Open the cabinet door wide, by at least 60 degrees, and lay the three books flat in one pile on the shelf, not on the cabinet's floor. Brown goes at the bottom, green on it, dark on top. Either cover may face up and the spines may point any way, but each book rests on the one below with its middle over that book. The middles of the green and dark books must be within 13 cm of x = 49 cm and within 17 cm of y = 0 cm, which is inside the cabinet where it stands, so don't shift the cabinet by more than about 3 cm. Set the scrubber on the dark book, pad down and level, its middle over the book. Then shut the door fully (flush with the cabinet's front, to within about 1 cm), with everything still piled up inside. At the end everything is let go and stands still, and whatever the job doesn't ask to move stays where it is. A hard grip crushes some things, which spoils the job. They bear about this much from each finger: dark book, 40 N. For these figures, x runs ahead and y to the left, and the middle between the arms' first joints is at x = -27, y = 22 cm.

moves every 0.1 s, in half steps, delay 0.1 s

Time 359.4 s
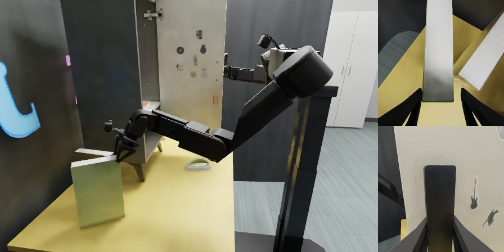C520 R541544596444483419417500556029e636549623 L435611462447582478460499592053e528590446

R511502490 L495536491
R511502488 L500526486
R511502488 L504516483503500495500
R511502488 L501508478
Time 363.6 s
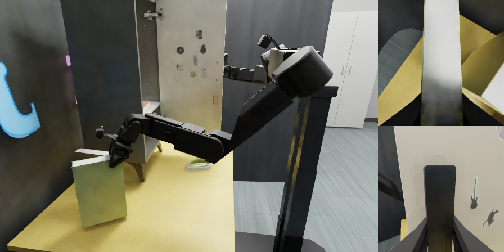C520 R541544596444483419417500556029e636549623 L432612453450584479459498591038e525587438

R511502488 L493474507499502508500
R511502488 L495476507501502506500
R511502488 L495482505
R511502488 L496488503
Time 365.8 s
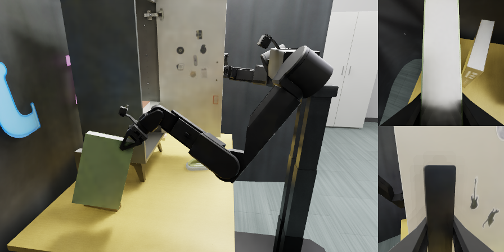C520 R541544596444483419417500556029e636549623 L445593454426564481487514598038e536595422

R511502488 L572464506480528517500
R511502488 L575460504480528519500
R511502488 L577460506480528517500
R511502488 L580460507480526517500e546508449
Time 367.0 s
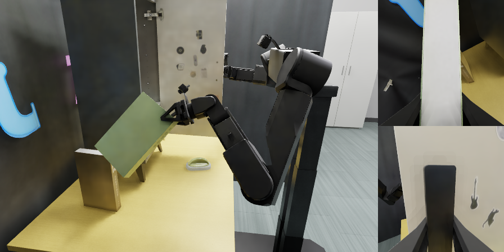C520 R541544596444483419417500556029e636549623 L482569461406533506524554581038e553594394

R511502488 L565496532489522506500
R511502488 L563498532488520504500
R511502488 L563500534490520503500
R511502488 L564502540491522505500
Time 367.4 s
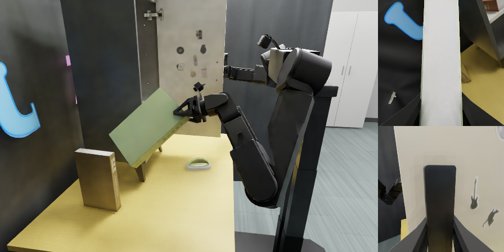C520 R541544596444483419417500556029e636549623 L495566468406528517532564570038e555594393

R511502488 L566504541488522504500
R511502488 L564504544488520504500e515522520
R511502488 L561500548491522505500e514526530
R511502488 L564500556496522503500
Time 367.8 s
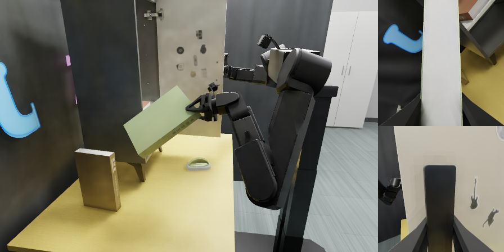C520 R541544596444483419417500556029e636549623 L504566475407526527537573558038e555594394

R511502488 L544502538500514500500
R511502488 L536500544500514500500
R511502488 L538498555495518505500
R511502488 L546492572497524506500
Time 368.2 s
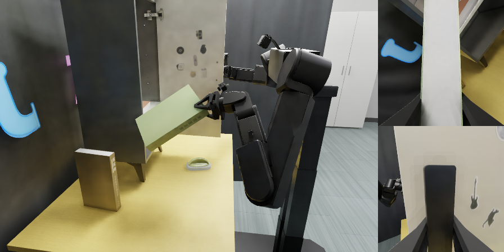C520 R541544596444483419417500556029e636549623 L513566483410525535541577550038e555598399

R511502488 L529486547501514504500e497522549
R511502490 L517484548501512506500e493522553
R511502488 L514482561501516508500
R511502488 L516482576497518508500
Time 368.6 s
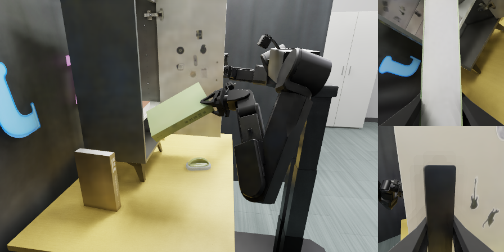C520 R541544596444483419417500556029e636549623 L519564494414521546542580542038e552601408

R511502490 L507492554497512505500
R511502488 L499494555499510504500e489510554
R511502488 L497498565495512509500e488510558
R511502488 L495488581497514510500
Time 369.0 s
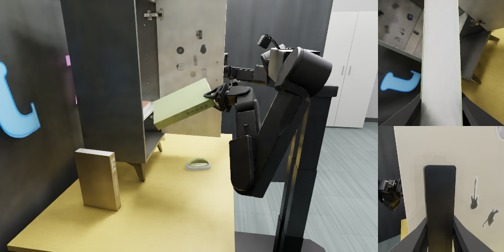C520 R541544596444483419417500556029e636549623 L522561505418517555541584535038e547601417

R511502488 L496494557497510505500
R511502488 L487498554495508505500
R511502488 L483498567493512509500
R511502488 L481492585494516513500
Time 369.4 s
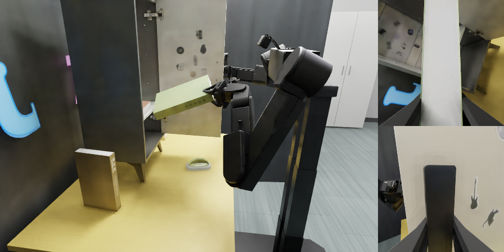C520 R541544596444483419417500556029e636549623 L521558518423512563536589527038e541600426

R511502488 L483498557495506507500e482494543
R511502488 L468506547493504507500e482490529
R511502488 L455502555493506511500
R511502488 L439500559492504513500
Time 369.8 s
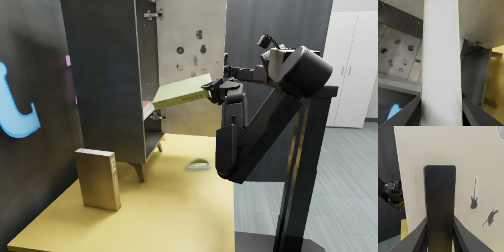C520 R541544596444483419417500556029e636549623 L518556527427508568531593522038e536597432

R511502488 L432506550492504513500
R511502488 L424516539489500512500
R511502488 L415524530487496510500
R511502488 L440520518493496505500
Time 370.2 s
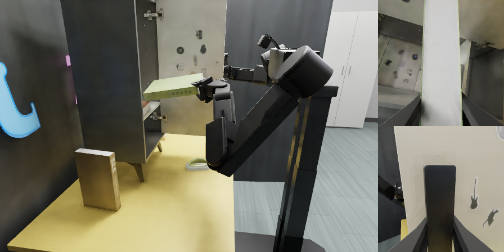C520 R541544596444483419417500556029e636549623 L507555536430503572521596517038e528591433

R511502488 L439526510492494503500
R511502488 L431528511493496505500
R511502488 L413530512489494508500
R511502488 L434528505490494503500
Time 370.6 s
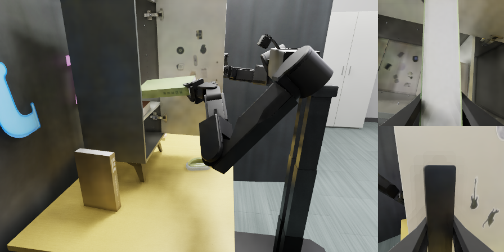C520 R541544596444483419417500556029e636549623 L497557539430501572515598513038e525587433

R511502488 L434530503492494503500
R511502488 L430530507495496505500
R511502488 L412534506491492507500
R511502488 L434530501492492503500
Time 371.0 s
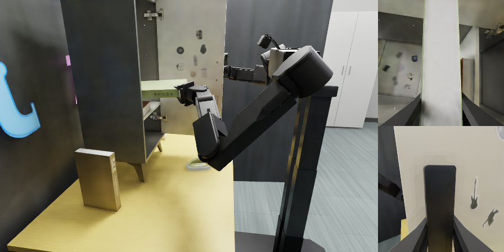C520 R541544596444483419417500556029e636549623 L486560541430500572509599509038e522583432

R511502488 L435534499492492501500
R511502488 L430532503493496505500
R511502488 L411534502491492505500
R511502488 L433528499494490501500
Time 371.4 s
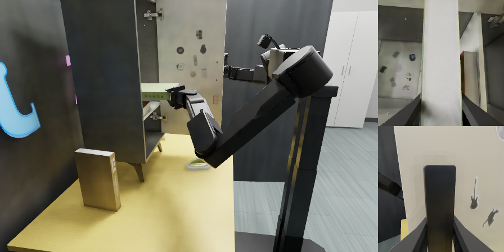C520 R541544596444483419417500556029e636549623 L474565542429500571504600505038e519580432

R511502488 L437528500494492501500
R511502488 L440524506495496505500
R511502488 L434524505495494505500
R511502488 L445524508496494501500
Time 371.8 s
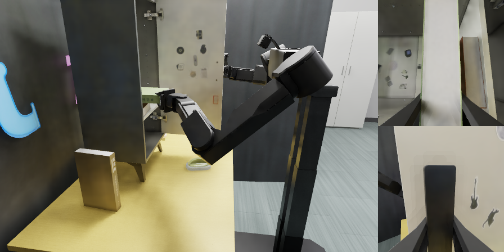C520 R541544596444483419417500556029e636549623 L463569541427500569500600501038e517577433

R511502488 L463520509
R511502488 L473516512
R511502488 L479516511
R511502488 L481518509
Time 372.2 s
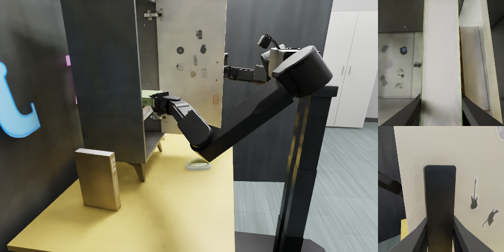C520 R541544596444483419417500556029e636549623 L456572541426500568500600499038e516576434

R511502488 L483516508
R511502488 L483514508
R511502488 L485514510
R511502488 L485514510
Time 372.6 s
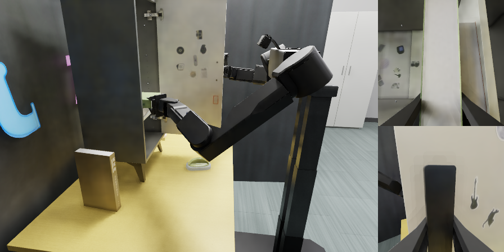C520 R541544596444483419417500556029e636549623 L454574541426501568500600499038e516576435

R511502488 L489512510
R511502488 L493508509
R511502488 L495502509
R511502488 L497500508
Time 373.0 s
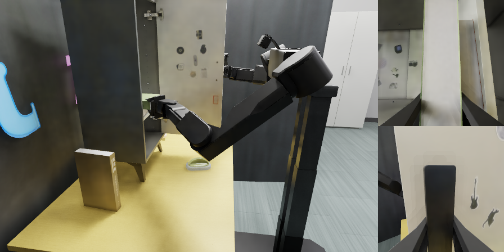C520 R541544596444483419417500556029e636549623 L452576541426501567500600499038e516576436

R511502488 L497500508
R511502488 L499500506
R511502488
R511502488
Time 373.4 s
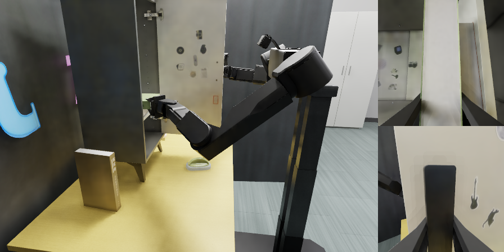C520 R541544596444483419417500556029e636549623 L453576543426501567501600499038e516576437

R511502488
R511502488
R511502488
R511502488
R511502488
R511502488
R511502488500494500536 L498500500500500502526
R511502488500494500536 L500500500500500502526
R503500494500498500524 L500504500498500498516
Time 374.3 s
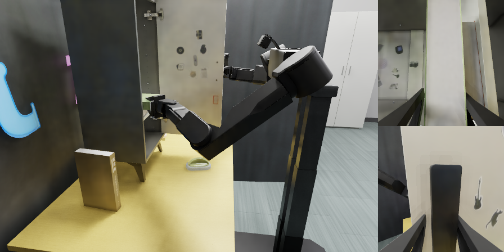C520 R542544596446483417416500555050e636549623 L452576543426500567499600500054e516576438

R501498494500498500505 L500506498
R501498494
R501498494
R501498496
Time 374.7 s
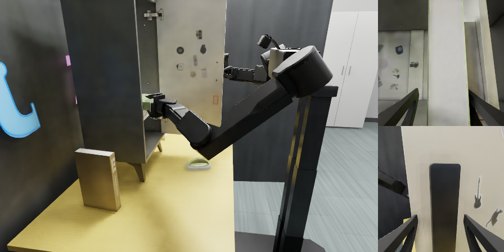C520 R542544595446483417416500554064e636549623 L452575543426500567499600499063e516576438

R507502509 L522502495
R513504522 L541502492
R521514537500506498500 L571498502
R525520547501510496500 L587512504
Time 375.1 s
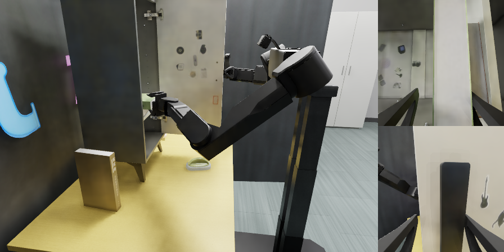C520 R545544595450483415414500551064e637549622 L455573542425499566499600499063e516576437

R520520540499510496500 L576516508
R522534515501516490500 L565496530
R529548494504520485500 L552484543
R532538484503510490500 L546486542
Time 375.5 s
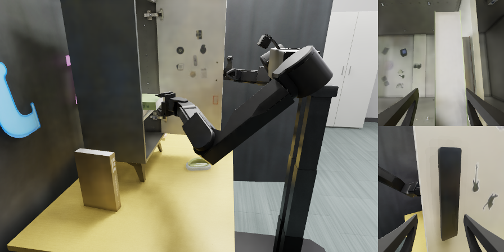C520 R550550600442487420419504558064e643550620 L465574544424501565500600498063e518579436

R527526478503506492500 L535468552504508501500
R521530479509510489500 L512460547
R532544471506512487500 L486466534
R532546469504514487500 L464476521
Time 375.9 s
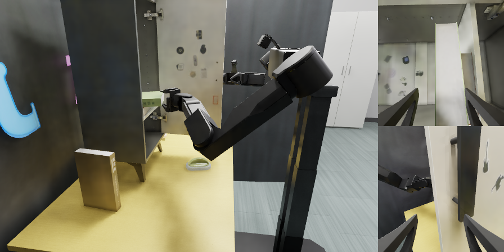C520 R555558596435494424424510564064e653552613 L470570553426501568500600499063e518579443

R526540468506512487500 L446500501
R525538464506510487500 L441508498498494498500
R521540463506510487500 L439506498
R519542463507512489500 L442498504
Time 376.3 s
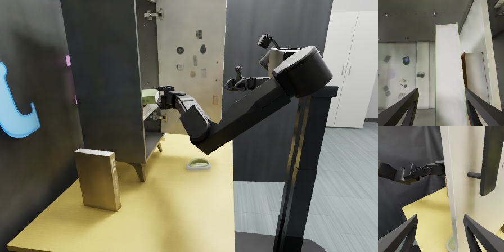C520 R560567589429504430431515571064e662556605 L461569554426501568500600499063e515575446

R513542462507510489500 L444496502
R511542460506510487500e531514459 L445500497
R506544457506510487500 L461500497
R504544455506510487500 L478502501
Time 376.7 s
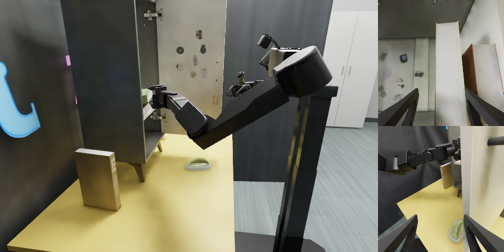C520 R562576583424514437439518578064e669559596 L452568554426501567500600499063e513571448

R498544458505510489500 L508496497
R492542459505508491500 L525494491
R489540463505508491500 L531498476507496495500e508516471
R486532468505508493500 L529510460515492488500e515530464
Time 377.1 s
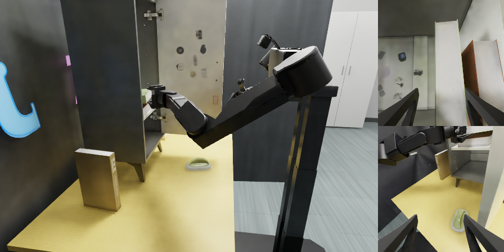C520 R562586575421524444448520583064e672564589 L452567554424501566501600500063e514572448

R484532472505506493500 L526534442516486482500
R482534472505506495500 L532544435519482475500
R480536474505508495500 L534530435523484475500
R480534474503510494500 L532522437523484477500
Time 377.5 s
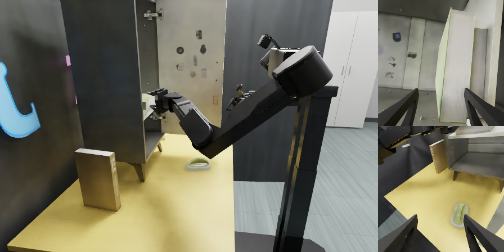C520 R559594570420532449453520586064e672570584 L456572543417505556514598512063e518579441

R479534477505508493500 L525526432521482477500
R477534477505506495500 L523532432521482475500
R475534479506508497500 L517532431521480475500
R475536481505508495500 L513530432521480475500
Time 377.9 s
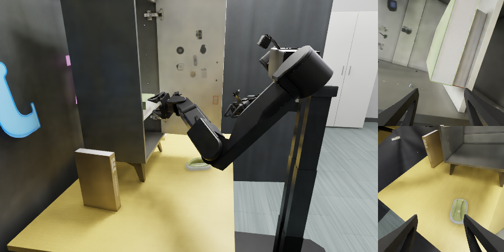C520 R556602565419538456460518590064e670578578 L459576530412512545527592529063e526588436

R476536483503508495500 L503528433521482475500
R474536483506508497500 L495528432519482475500
R474540485503508495500 L485528431517478476500
R474542487503508495500 L479530434519478475500
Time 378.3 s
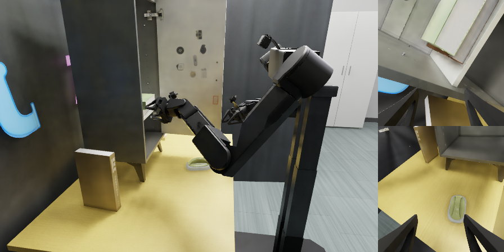C520 R552609561418543462465516592064e667585572 L457581518409522535537580546063e532594433

R475546493505508495500 L474532439519480475500
R475550493503510494500 L470534440519480473500
R475554497503510492500 L464538440516480472500
R474554500503510494500 L459546439516478470500
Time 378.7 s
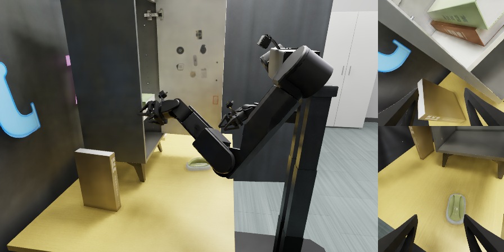C520 R547616558418546467469512594064e663592566 L451583506410533527542565563063e534596431

R474556503505510493500 L456544443516478470500
R476556501503510494500 L455536450516480472500
R474556502503510494500 L453530452517480474500
R474556503503510494500 L447522451517478474500
